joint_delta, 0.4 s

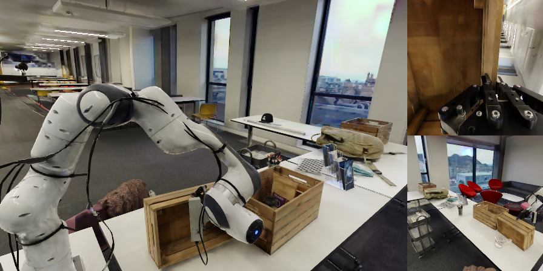R joints -23 27 -15 -116 62 77 -59, 480 -60 236, 9 98 -20, 2 20 98, 10. Camera 22 -729 705, 57 78 -26, 81 -59 3

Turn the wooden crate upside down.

R461579531548534389479490
